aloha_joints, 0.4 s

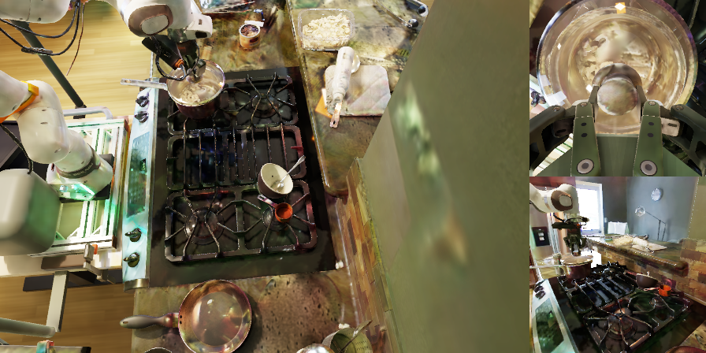R joints 20 -17 9 -140 2 124 -15, 390 216 193, 0 0 -100, 67 -75 0, 40. Camera 568 -634 1110, 2 45 -89, 100 -8 -1
[0.341, -0.291, 0.165, -2.444, 0.038, 2.172, -0.259, 0.45]

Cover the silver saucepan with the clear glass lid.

[0.341, -0.297, 0.164, -2.447, 0.037, 2.160, -0.262, 0.01]
